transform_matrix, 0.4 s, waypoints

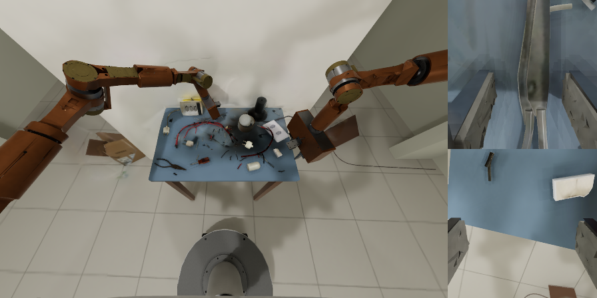R 560 -274 134, 1 -1 -100, 97 26 1, 49. L 849 60 15, 10 -22 -97, -91 -42 0, 29. Base. Head 0 62. Camera 299 2 640, 47 1 -88, 0 -100 0
right matrix: -0.259 0.966 0.008 0.560 0.966 0.259 -0.005 -0.274 -0.007 0.007 -1.000 0.134; gripper: 0.049
left matrix: 0.411 -0.906 0.099 0.849 -0.878 -0.422 -0.224 0.060 0.245 0.005 -0.970 0.015; gripper: 0.029
base: 0.000 0.000 0.000
head: 0.001 1.083

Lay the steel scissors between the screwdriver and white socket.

right matrix: -0.258 0.966 0.009 0.560 0.966 0.259 -0.004 -0.273 -0.006 0.008 -1.000 0.135
left matrix: 0.412 -0.906 0.099 0.849 -0.878 -0.423 -0.224 0.060 0.245 0.005 -0.970 0.015; gripper: 0.022
head: 0.001 1.082
